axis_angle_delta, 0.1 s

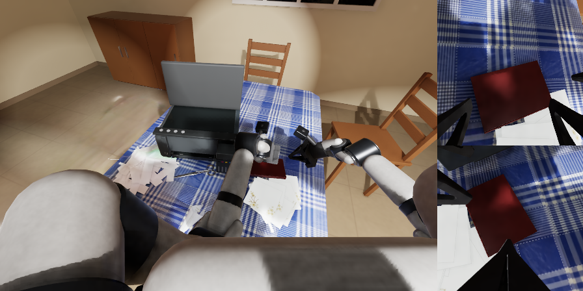R 536 -237 95, 36 58 -73, 84 -54 -2, 0. L 542 -122 105, 52 -41 -75, -40 -89 21, 88. Base. Camera 65 58 633, 70 0 -71, 0 -100 0

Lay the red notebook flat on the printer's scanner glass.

right position: 0.1 -0.4 -0.7; rotation: -0.63 -0.55 -0.55 0.2
left position: 0.1 0.1 -0.8; rotation: -0.40 0.03 0.92 0.7; gripper: 8.8
base: 0.0 0.0 0.0
